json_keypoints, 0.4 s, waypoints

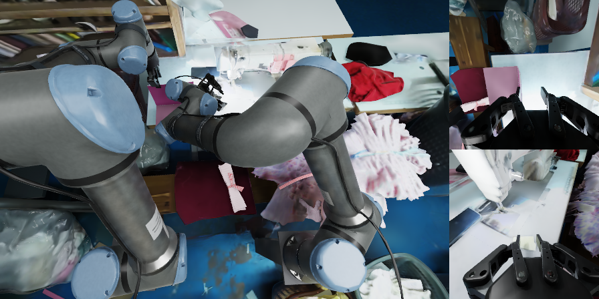R 667 -25 40, 38 -57 -72, -83 -56 0, 40. L 696 251 148, 11 0 -99, 99 3 11, 50. Camera 79 -1 810, 40 -3 -92, -3 -100 2
{"right": {"points": [620.8, 43.8, 126.6, 691.6, -8.5, 39.7, 641.8, -41.9, 39.9]}, "left": {"points": [683.7, 250.9, 267.4, 731.1, 252.5, 151.8, 661.8, 250.4, 144.4]}}

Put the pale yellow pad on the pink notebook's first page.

{"right": {"points": [620.9, 44.0, 125.9, 711.3, 4.5, 39.1, 622.2, -55.2, 39.7]}, "left": {"points": [683.9, 251.0, 267.2, 731.2, 252.6, 151.5, 661.8, 250.4, 144.2]}}
